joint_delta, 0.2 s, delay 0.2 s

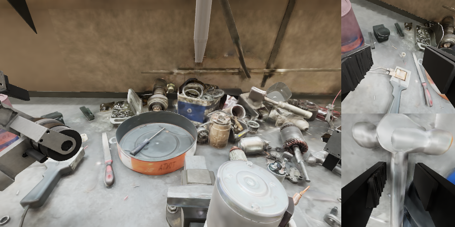R joints 63 16 -43 -78 103 89 -2, 597 -554 30, 6 -12 -99, 44 -89 13, 39. L joints -35 94 -106 -111 63 148 24, 596 418 265, 78 1 -62, 20 -95 24, 72. Base. Camera 207 4 441, 87 -2 -49, -2 -100 1

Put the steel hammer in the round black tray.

R481500497501506483501461 B500500500
